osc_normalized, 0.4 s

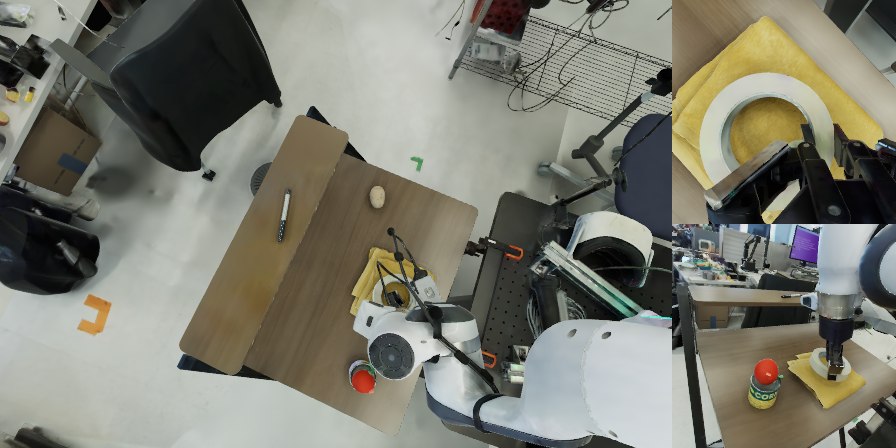R 481 121 56, -17 -24 -95, -72 69 -5, 21. Camera 643 166 949, 9 -21 -97, -92 -38 0

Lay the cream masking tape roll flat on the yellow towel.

[-0.001, 0.003, -0.044, -0.005, -0.004, 0.001, 1.00]
